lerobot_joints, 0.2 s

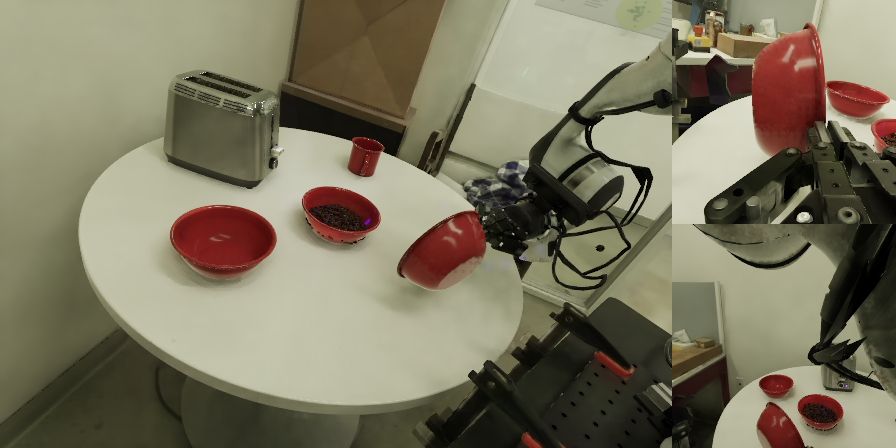R joints -45 62 -7 -96 52 75 3, 392 -157 116, 13 99 -5, 98 -12 17, 6. Camera 170 419 433, 58 -60 -55, -59 -78 23
{"j1.pos": -44.7, "j2.pos": 61.7, "j3.pos": -6.8, "j4.pos": -96.1, "j5.pos": 51.6, "j6.pos": 75.2, "j7.pos": 3.5, "grip.pos": 6}

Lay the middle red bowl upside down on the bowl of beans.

{"j1.pos": -40.9, "j2.pos": 63.0, "j3.pos": -11.5, "j4.pos": -95.1, "j5.pos": 55.3, "j6.pos": 71.0, "j7.pos": 41.9, "grip.pos": 0}
